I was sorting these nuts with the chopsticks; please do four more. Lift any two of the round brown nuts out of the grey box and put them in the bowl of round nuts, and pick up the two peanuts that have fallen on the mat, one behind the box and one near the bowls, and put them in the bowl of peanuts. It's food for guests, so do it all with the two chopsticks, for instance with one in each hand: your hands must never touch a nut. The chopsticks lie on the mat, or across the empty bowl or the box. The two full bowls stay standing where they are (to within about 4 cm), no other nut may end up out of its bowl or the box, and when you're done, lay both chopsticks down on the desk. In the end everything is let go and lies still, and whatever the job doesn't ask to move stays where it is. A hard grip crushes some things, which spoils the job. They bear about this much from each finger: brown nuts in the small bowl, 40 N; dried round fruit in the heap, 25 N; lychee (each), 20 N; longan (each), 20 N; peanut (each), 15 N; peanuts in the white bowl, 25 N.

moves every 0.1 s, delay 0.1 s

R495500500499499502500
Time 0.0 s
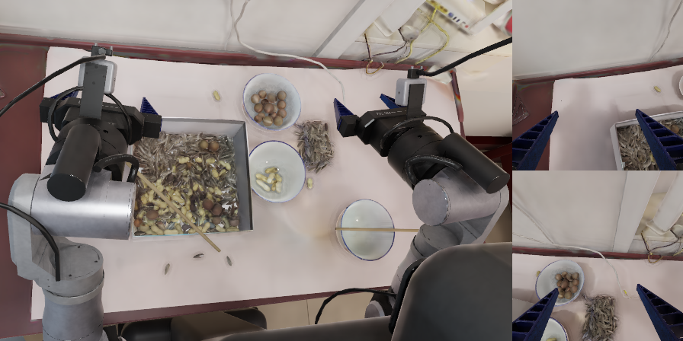C568 R601659333482556581598499522104e619656228 L489665322505561579600499495103e487657215

R491501500497498505500
R483502500495497510495e516496511
R477502501493496513495e520494514
R474502500492495513493
R473502498491495514495
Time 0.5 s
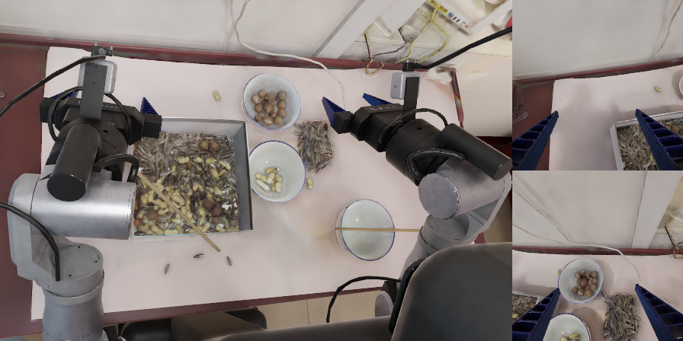C568 R592659332468559574595517527099e623655233 L489665322505561579600499495103e487657215

R474502496489496514493e511494516
R475502494488497514495e516492516
R477502492487497512493
R477503490486498511495
R479502490485500510493e506493515
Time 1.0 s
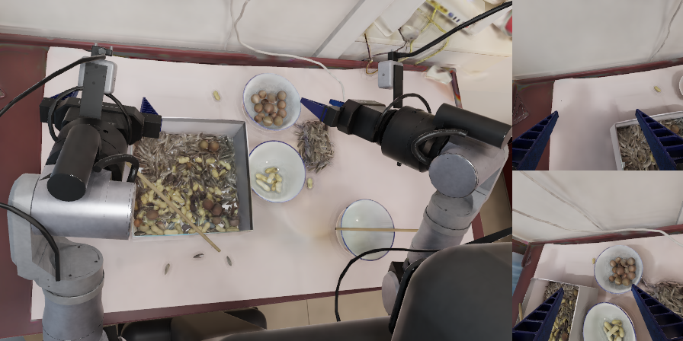C568 R578660329448563558585546526089e625652241 L489665322505561579600499495103e487657215

R480503488484500510495e512492514
R482504488484501508493
R483504487483502507495
R483503486483503506493e505493512
R485504487483504505495e510492511
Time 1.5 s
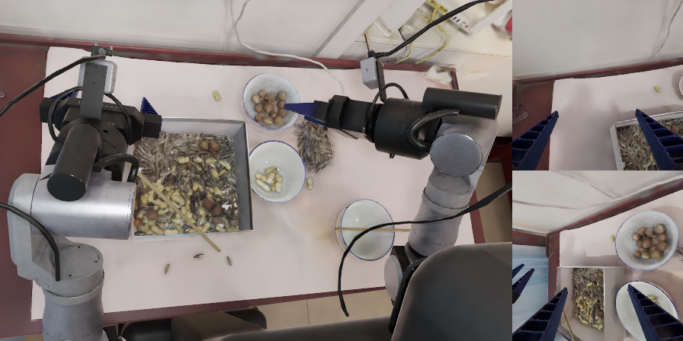C568 R568662322439568540576565506079e625649248 L489665322505561579600499495103e487657215

R487506487484504503493
R488505487483505503495
R488504487483506502493e504493510
R488505488483507501495e509492510
R490506488484508500494
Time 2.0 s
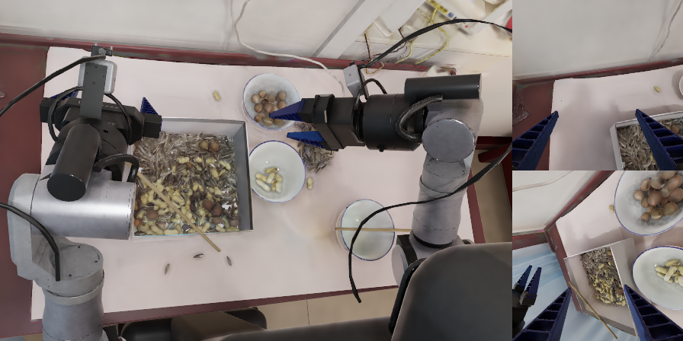C568 R561664315437574523571567476070e627646253 L489665322505561579600499495103e487657215

R490505488484509500500
R491505489484509499494e503494509
R491505490485509498500e507491510
R492506490485509497495
R491505489485510498500
